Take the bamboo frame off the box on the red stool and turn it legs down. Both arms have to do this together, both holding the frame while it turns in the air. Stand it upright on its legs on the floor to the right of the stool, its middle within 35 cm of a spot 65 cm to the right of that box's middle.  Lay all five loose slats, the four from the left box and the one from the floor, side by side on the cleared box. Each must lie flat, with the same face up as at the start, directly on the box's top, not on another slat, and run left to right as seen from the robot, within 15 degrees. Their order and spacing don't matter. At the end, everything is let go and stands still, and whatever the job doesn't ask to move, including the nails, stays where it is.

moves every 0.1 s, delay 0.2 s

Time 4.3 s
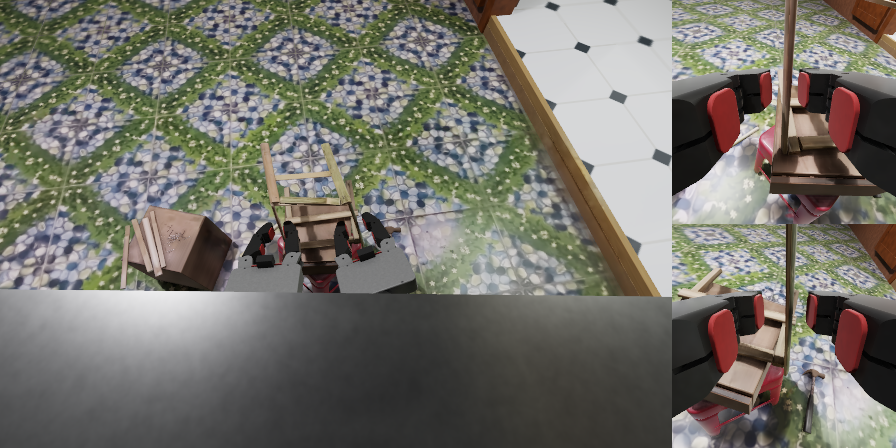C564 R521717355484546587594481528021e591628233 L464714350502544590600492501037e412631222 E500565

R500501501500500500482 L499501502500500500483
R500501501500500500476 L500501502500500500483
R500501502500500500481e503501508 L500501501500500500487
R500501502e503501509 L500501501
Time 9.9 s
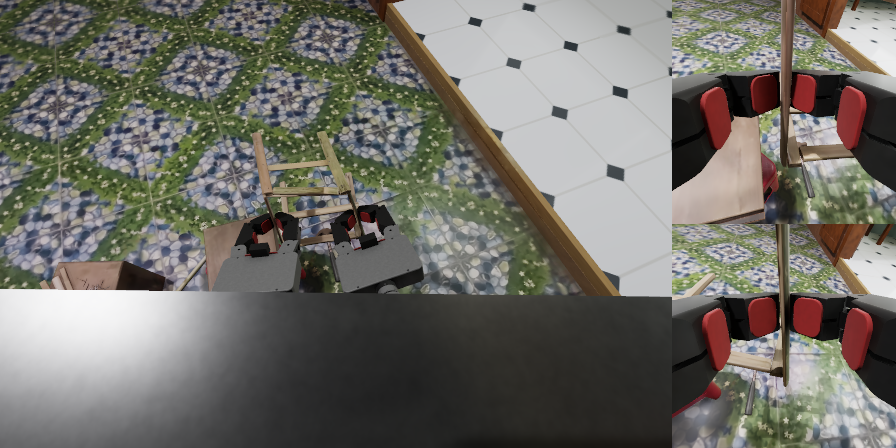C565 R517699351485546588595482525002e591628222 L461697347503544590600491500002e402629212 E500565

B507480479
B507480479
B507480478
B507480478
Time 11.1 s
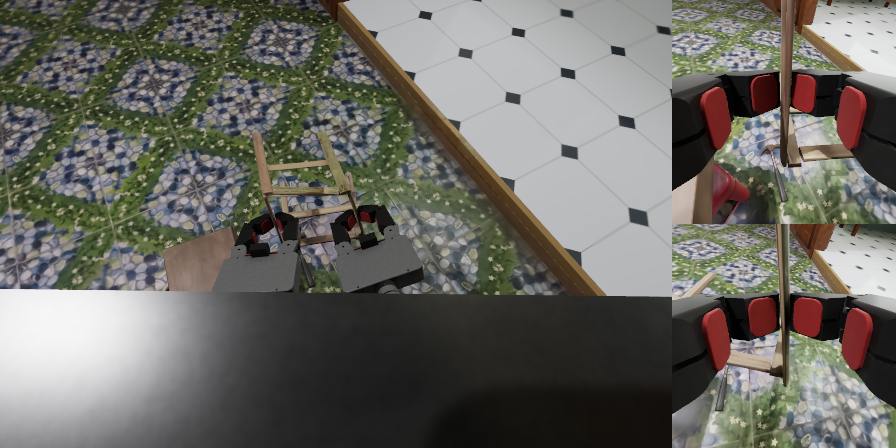C564 R516697352483546587595482527002e593626224 L460695346502544590600491502002e404627211 E500565

B506480479
B505480478
B505480478
B504485484
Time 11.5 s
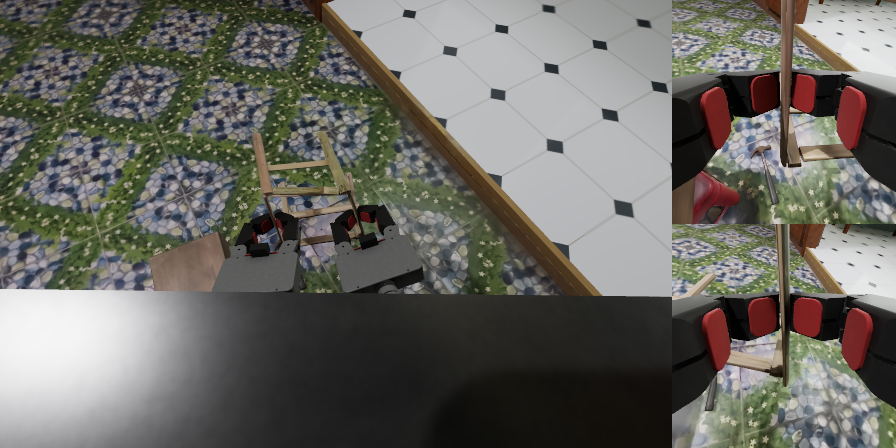C565 R518701355484546587595482526002e593630227 L461699350502544590600491502002e404631215 E500565

B503490489
B501494494
hold
hold
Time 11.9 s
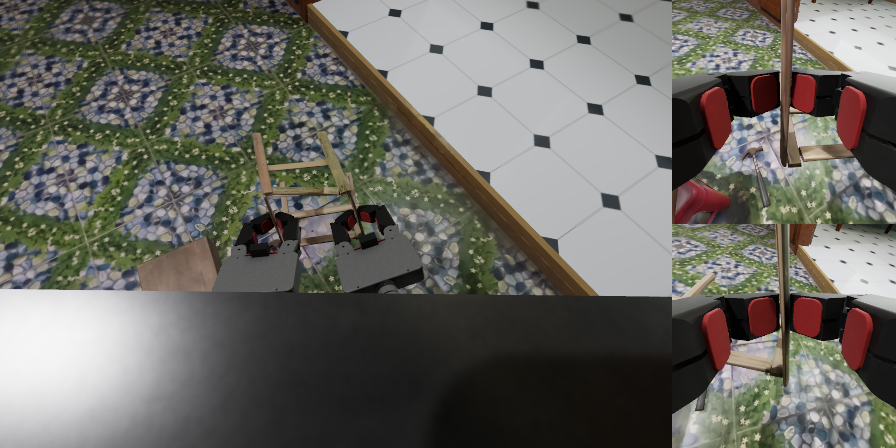C565 R516701354484546587595482527002e592630226 L460699349502544590600491502002e403631213 E500565

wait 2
R502501497496500499499 L501501499496501500498
R503502495492501499499 L502502498492501500498
R505505491488502499499 L503504496488501499498
R505505490485502499499 L505505495485502498498
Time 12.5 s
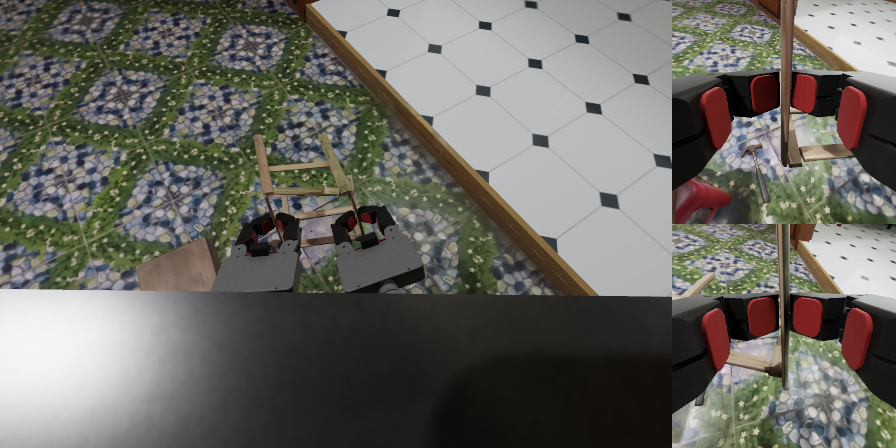C565 R517702353485551585594482528002e591630225 L460700348503549587600492501002e404630212 E500565

R505504488484502499499e489499506 L506504494484502498498
R505503487484503500499e490500516 L506504493484502498498e512503516
R505503486484503500499 L506504491484502498498e509506526
R505502486484502499499 L505502492485501498498
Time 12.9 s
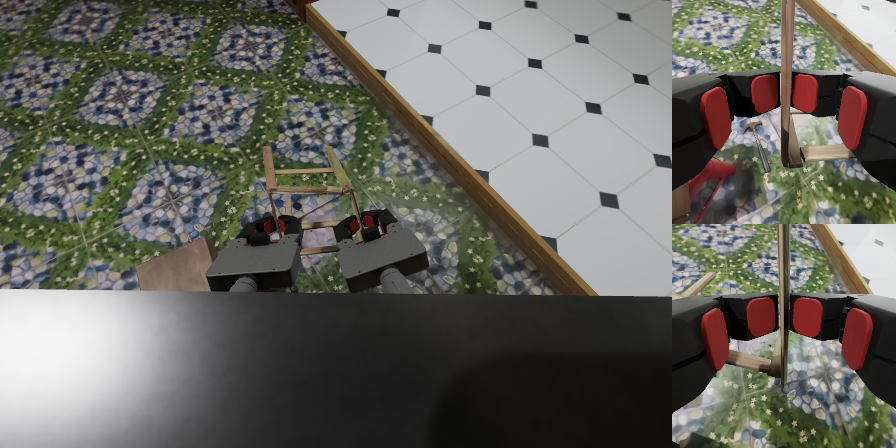C565 R518705346487568572595487529002e586631224 L462704344506567574600491501002e412632210 E500565

R505500485484502499499e487498530 L506502491484501498498
R505498484484502499499e490497537 L507500491484502498498e511504543
R505497484484502499499 L507499490485502498498e506504549
R505497483484502499499 L506499489485502499498
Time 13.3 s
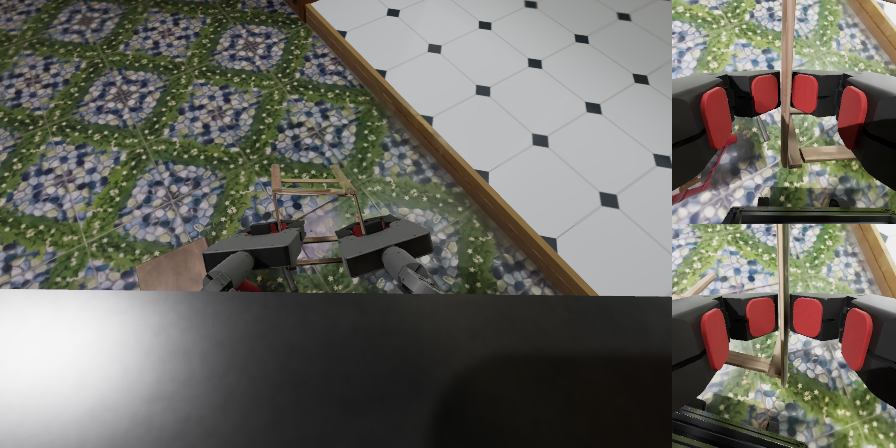C565 R521705340490583554596493528002e580629235 L464704340509582556599489501002e418633223 E500565

R504495482484502499499e489491539 L506498487484502499498
R504494481484502499499e494489543 L507497487484502498498e509493549
R504493480485502499499 L507495486485502498498e502492551
R504493479485502499499 L506495486485502499498
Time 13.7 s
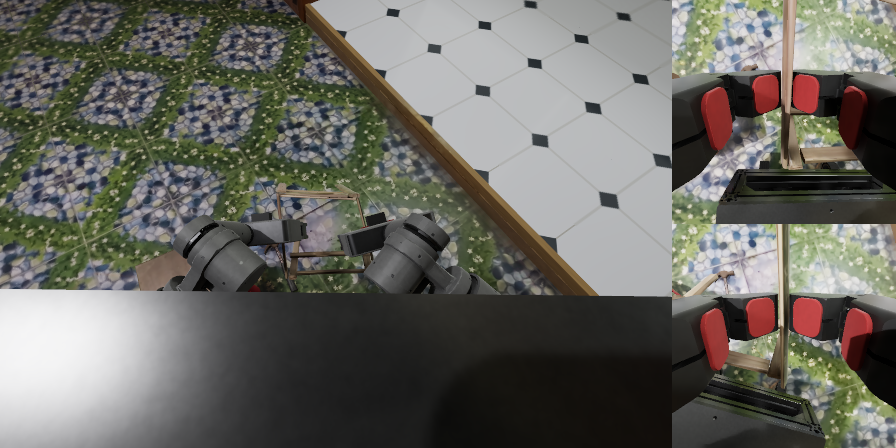C565 R523703333493594534596498526002e575626250 L466704335511593536599488500002e423631241 E500565

R504492478484502499499e502482546 L507495484484502499498
R505491478484502499499e504480545 L507494483484501498498e501485544
R505489477484502499499 L507492482485501498498e495484543
R504489476484502499499 L505492482485501499498
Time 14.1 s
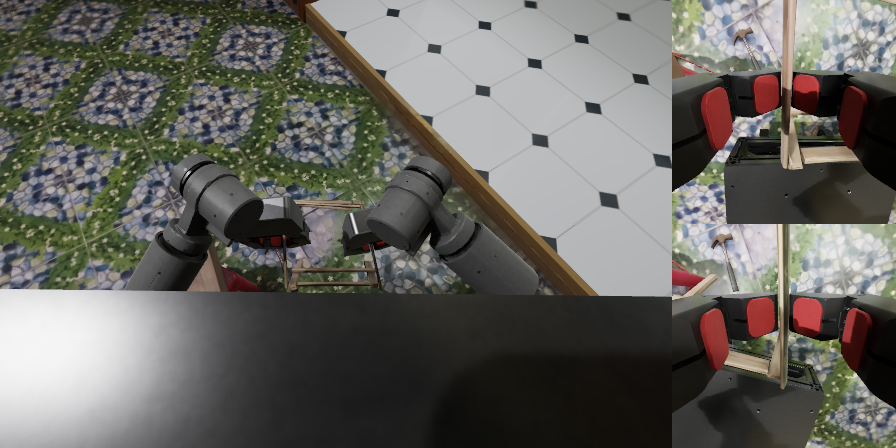C565 R525700324495599512597502523002e575619266 L468702327513598513599487500002e425626259 E500565

R503488476484502499499e502477534 L506492481484502498498
R504487476484502499499 L507492480484502498498e496480535
R502492485491501500499 L505494489491500499498
R500497495 L502497498
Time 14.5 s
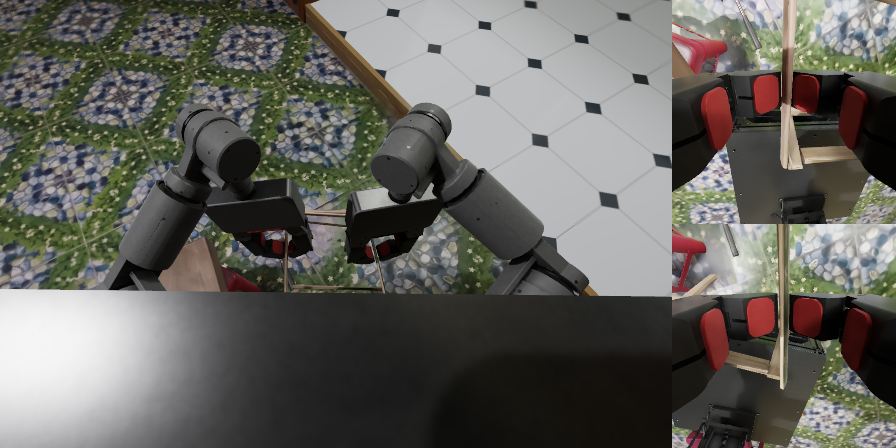C565 R527696315497599489598505519002e575611278 L470699319516598490599484500002e425620272 E500565

hold
hold
hold
R499507499e499506501 L500507500e500508499
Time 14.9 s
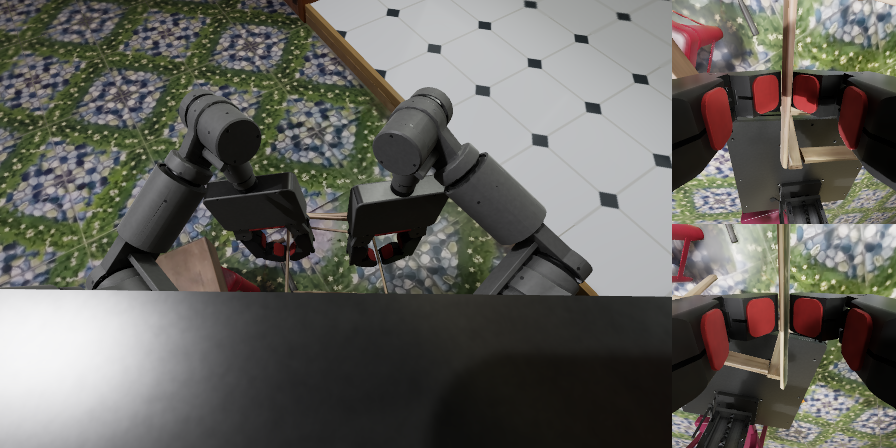C565 R527695314497599487598506519002e575610281 L471699318516598488599484500002e424619276 E500565

R499514500e499513501 L500514500e500515499
R499518500e499517501 L500518500e500519500
R500518500e499517500 L500518501e499518500
R500518499e499517500 L500518500e499518500
R500518500e499517501 L500518500e500519499
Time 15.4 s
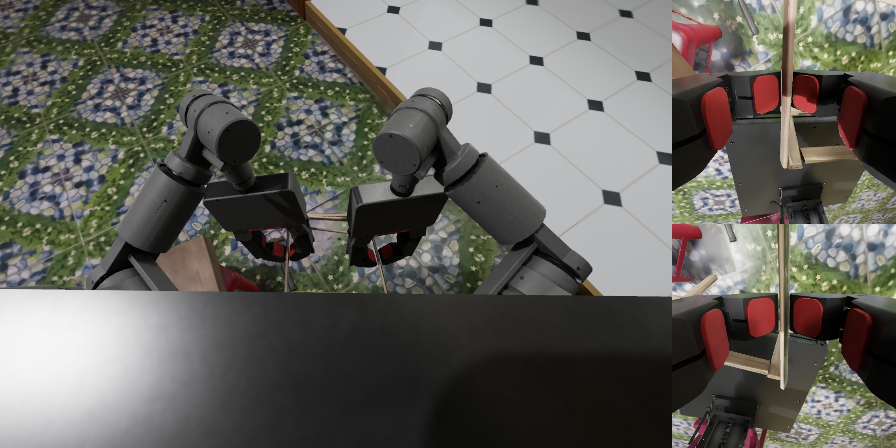C564 R525690313497599487598506518002e573604279 L469693317516598487599484500002e422612276 E500565

R500518500e499517501 L500518500e500519499
R500518500e499517501 L500518501e500519500
R499518500e499517501 L500518501e500519500
R499518500e499517501 L500518500e500519499
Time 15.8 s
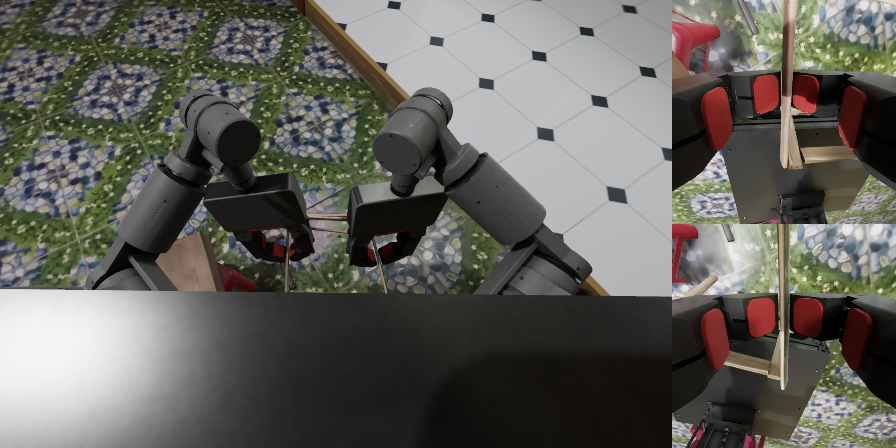C564 R528693317496599488598506518002e576607284 L472697321516598487599484500002e425616280 E500565

R500518499e499517501 L500518500e500519499
R500518499e499517500 L500518501e499518500
R500518500e499517501 L500518501e499519500
R500518500e499517501 L500518500e500519499
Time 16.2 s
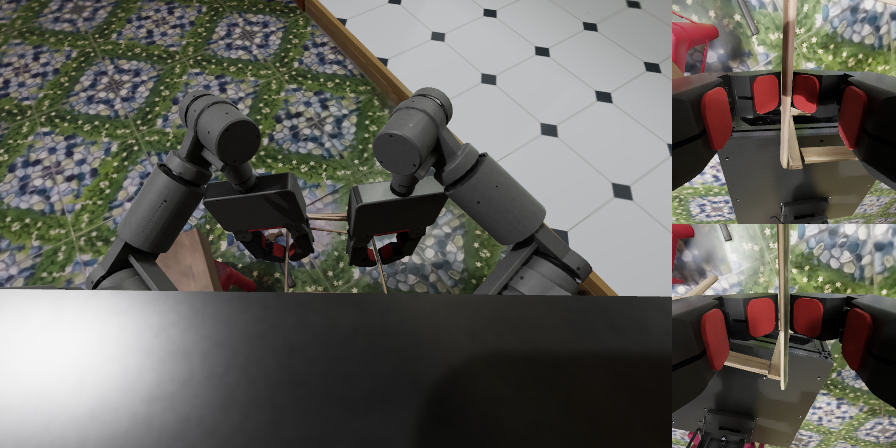C564 R529691320496599488598506517002e576605286 L472694325516598487599484499002e425613284 E500565

R500518499e499517501 L500518500e500519499
R500518500e499517501 L500518501e500518499
R500518500e499517501 L500518501e500519500
R500518500e499517501 L500518501e500519500
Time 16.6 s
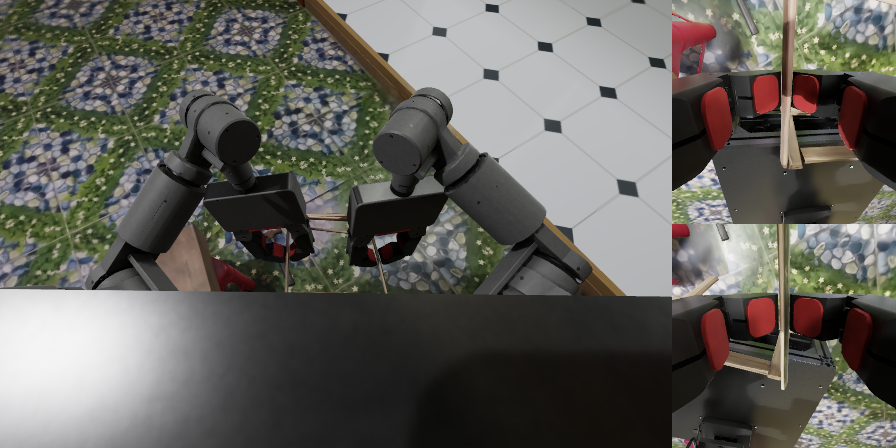C564 R525692318496599488598506519002e573607285 L469696322516598487599484501002e422615281 E500565

R499518499e499517501 L500518500e499519499
R500518499e499517501 L500518500e499519499
R500518500e499517501 L500518500e500518499
R500518500e499517501 L500518500e500519499
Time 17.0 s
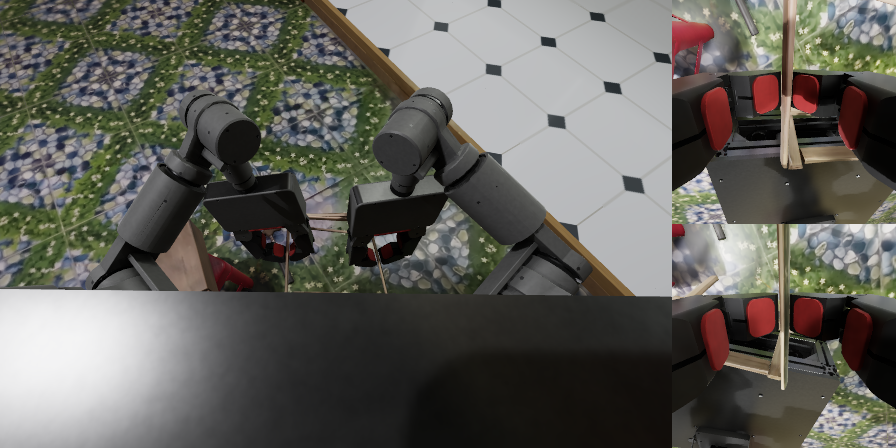C564 R528694313496599488598506518002e576609280 L472698318516598487599484500002e425617277 E500565

R500518500e499517501 L500518501e500519500
R500518500e499517501 L500518501e500519500
R500518499e499517500 L500518500e500518500
R500518499e499517500 L500517500e500518499
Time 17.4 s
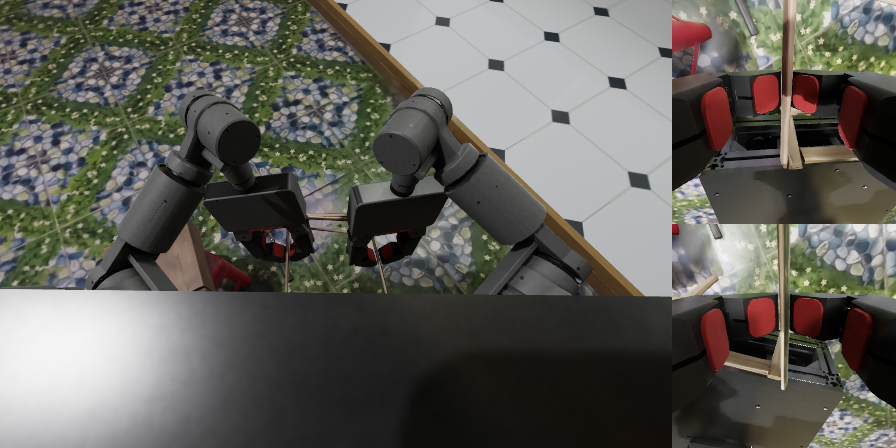C564 R529693317496599488598506519002e577607284 L473697321516598487599484501002e426616279 E500565

R500518500e499517501 L500517501e500519500
R500518500e499517501 L500518501e499519500
R500518500e499517501 L500518500e499519499
R500518500e499517501 L500518500e500519499
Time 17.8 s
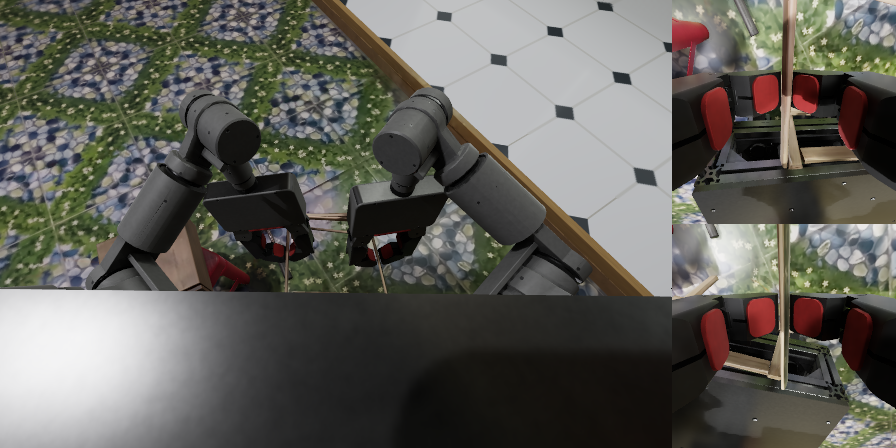C565 R528695319496599488598506519002e576609286 L471699323516598487599484500002e425617282 E500565

R500518500e499517501 L500518501e500519499
R500518500e499517501 L500518501e500519499
R500518500e499517501 L500518500e499519499
R500518500e499517501 L500518500e499519499
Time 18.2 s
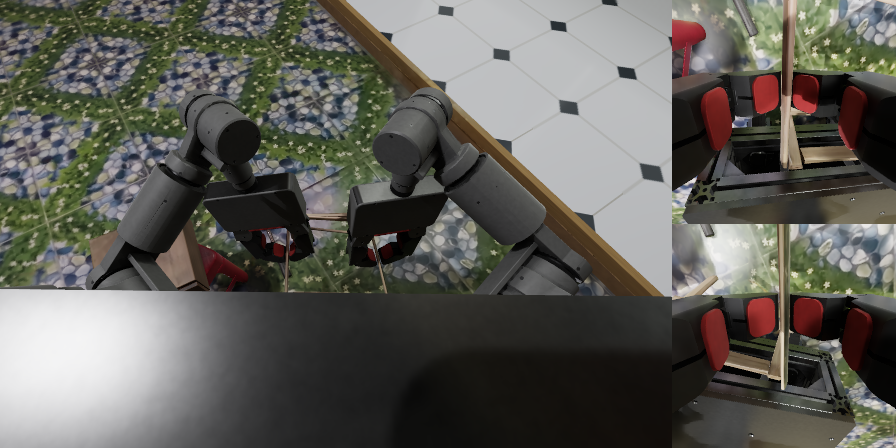C565 R526692314496599488598506519002e574606281 L470695318516598487599484501002e423614277 E500565

R500518500e499517501 L500518500e500519499
R500518500e499517501 L500518500e500519499
R500518500e499517501 L500518501e500519500
R500518500e499517501 L500518501e500518500
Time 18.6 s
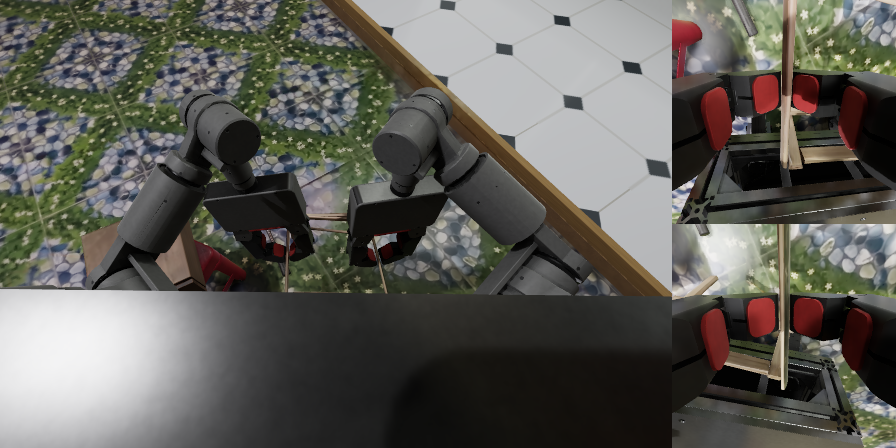C564 R529694315496599488598506518002e577608282 L473698320516598487599484500002e426617279 E500565

R500518499e499517500 L500518500e499519499
R500518499e499517500 L499518501e499519499
R500518500e499517501 L500518500e500519499
R500518500e499517501 L500518500e500519499
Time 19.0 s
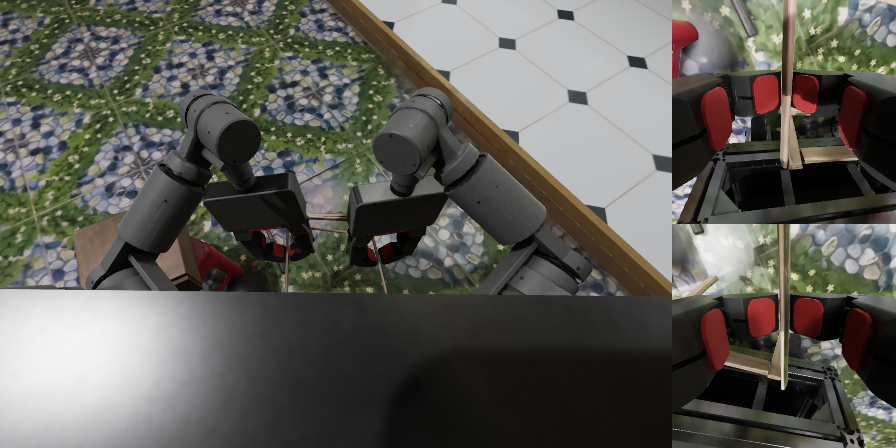C565 R526691318496599487598506519002e574605285 L470694322516598487599484501002e423613281 E500565

R500518500e499517501 L500518501e500519500
R500518500e499517501 L500518501e500518500
R500518500e499517501 L500518500e499519499
R500512500e499511501 L500512501e499513499
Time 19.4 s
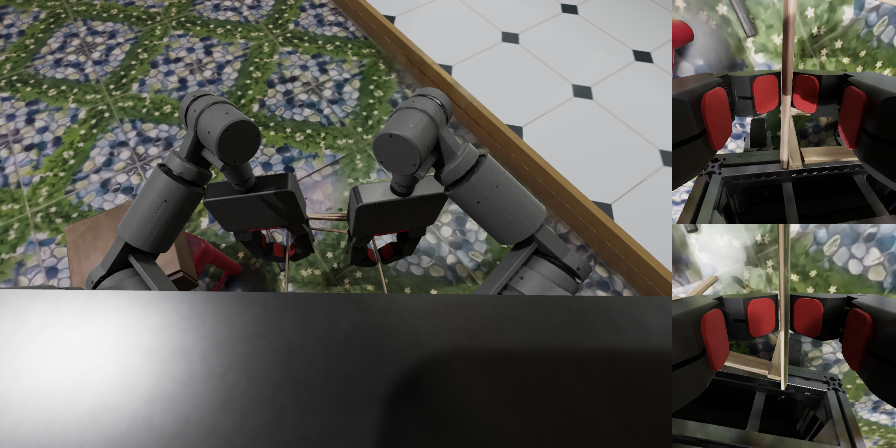C565 R526689312496599488598506518002e573602279 L469693317516598487599484500002e423611276 E500565

R500506500e499505501 L500506501e500507499
R500503500e499502501 L500503500e500504499
R500503500e499503501 L500503500e500505500
R500503500e499504501 L500503501e500505500
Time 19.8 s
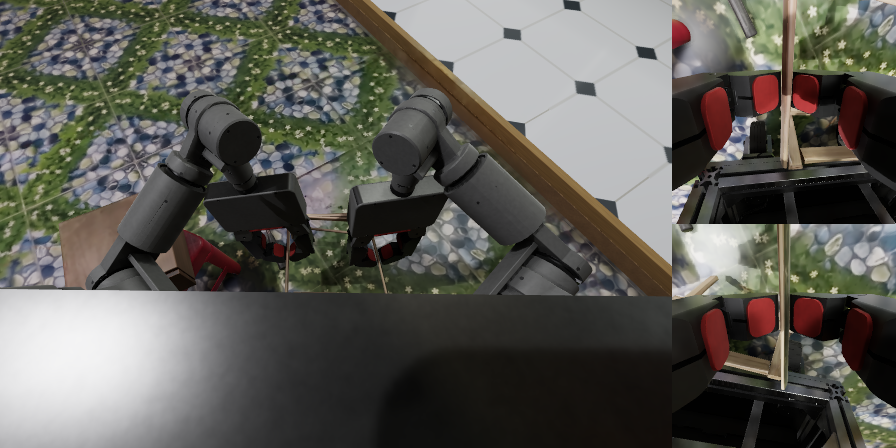C564 R526691319496599488598506518002e574605285 L470695323516598487599484500002e423613282 E500565

R500503500e499504502 L500503501e500506501
R499503500e499503501 L500503500e500505500
R500503499e499502501 L500502500e500504500
R500503500e499503501 L500503500e500505500
